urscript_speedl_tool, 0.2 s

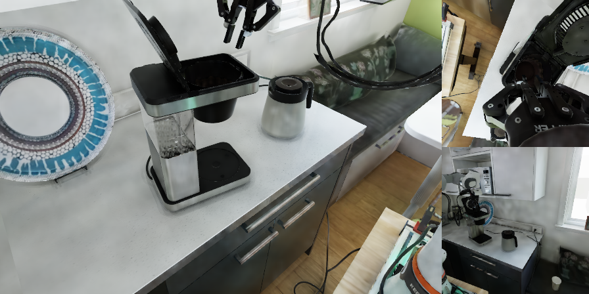R 28 205 589, -30 95 -11, -86 -22 46, 24. Camera 810, 0 64 76, 100 0 0

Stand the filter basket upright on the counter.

speedl(in_tool([-0.016, -0.024, 0.041, 0.06, -0.22, -0.15]), a=5)
rq_move(188)
